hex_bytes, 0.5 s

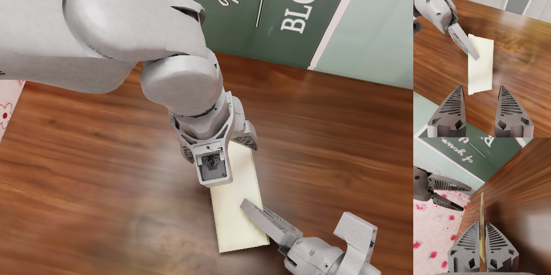R 84 670 97, -67 40 63, 57 82 8, 15. L 29 612 190, 17 98 3, -97 18 -16, 105. Camera 745, 0 94 33, 100 0 0

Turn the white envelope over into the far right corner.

8067DF7FB7F97FD7F9FFF8057F47CF7BF7FD7F11D3
